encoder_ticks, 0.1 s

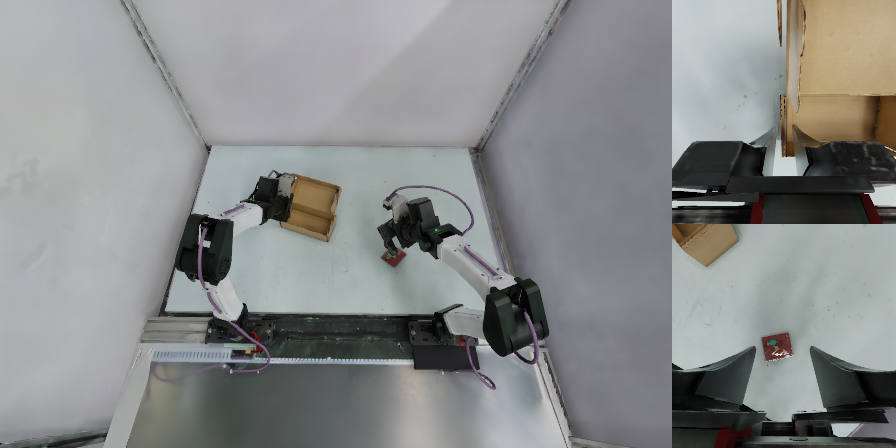R joints 21 72 43 -22 -9 -14, 282 -179 107, 54 36 -76, 60 -80 4, 88. L joints -13 103 57 -5 4 4, 408 204 47, 61 -21 -76, -32 -95 0, 25. Camera -179 2 985, 50 2 -87, 1 -100 -1
2283,2862,2542,1794,1947,1894,88,1899,3214,2701,1988,2091,2097,25

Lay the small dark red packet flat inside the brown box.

2277,2859,2518,1800,1862,1831,88,1901,3217,2702,1995,2101,2111,25
